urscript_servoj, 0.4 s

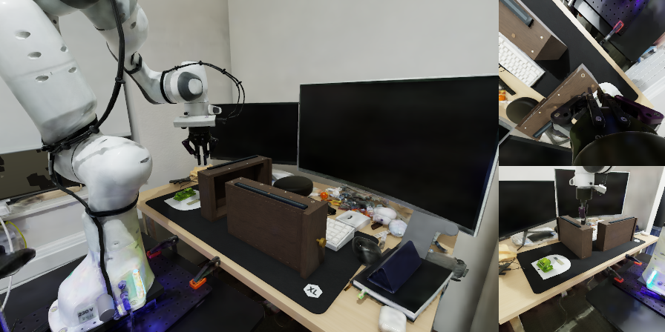R joints 14 -20 8 -148 2 129 -21, 384 155 233, 0 0 -100, -65 76 0, 19. Camera -164 -589 488, 70 65 -29, 67 -74 -3
servoj([0.2508, -0.3453, 0.1379, -2.5830, 0.0334, 2.2482, -0.3690])
rq_move(200)

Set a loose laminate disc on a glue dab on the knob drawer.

servoj([0.2516, -0.3517, 0.1387, -2.5899, 0.0331, 2.2504, -0.3698])
